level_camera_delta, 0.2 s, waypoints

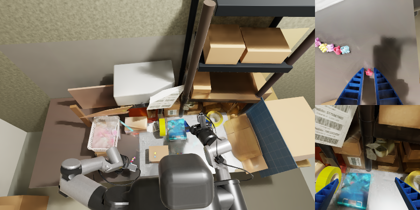R 222 1011 447, -22 55 81, 97 3 25, 102. L -257 1285 209, 0 100 -1, -21 -1 -98, 18. Camera 1300, -1 87 49, 100 1 0

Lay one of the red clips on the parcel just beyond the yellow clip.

L501500499500500500483
